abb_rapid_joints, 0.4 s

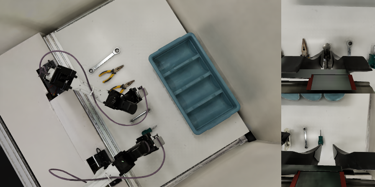R joints 6 59 40 -26 6 4, 285 -291 131, 72 -2 -70, -1 -100 2, 42. L joints -54 122 86 -26 -32 -46, 339 -48 38, 67 -2 -74, -1 -100 3, 27. Camera 294 -176 1340, 6 10 -99, 85 -52 0
T_ROB_R: MoveAbsJ [6.1,58.9,40.2,-25.8,5.7,3.6], vmax, fine, tool0;
T_ROB_R: g_MoveTo 41.9;
T_ROB_L: MoveAbsJ [-54.3,121.9,86.3,-25.7,-31.9,-46.4], vmax, fine, tool0;
T_ROB_L: g_MoveTo 26.8;

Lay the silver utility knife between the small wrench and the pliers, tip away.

T_ROB_R: MoveAbsJ [5.3,58.5,39.7,-27.3,3.1,2.3], vmax, fine, tool0;
T_ROB_R: g_MoveTo 42.1;
T_ROB_L: MoveAbsJ [-54.3,123.5,84.9,-23.1,-35.2,-46.5], vmax, fine, tool0;
T_ROB_L: g_MoveTo 0.0;
